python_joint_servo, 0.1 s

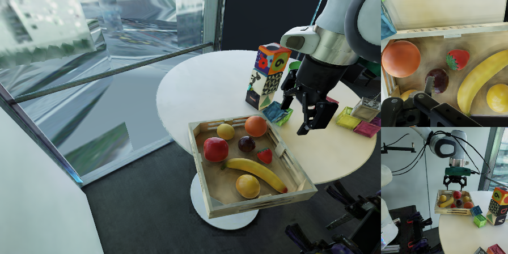R joints -45 -12 51 -141 15 134 -67, 459 50 178, 0 0 -100, -88 47 0, 87. Camera 322 446 498, 58 -39 -72, -55 -83 0
arm.servo_j([-0.792, -0.205, 0.892, -2.470, 0.258, 2.336, -1.177])
arm.gripper.move(0.087)

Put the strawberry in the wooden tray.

arm.servo_j([-0.790, -0.220, 0.887, -2.470, 0.275, 2.319, -1.194])
arm.gripper.move(0.088)
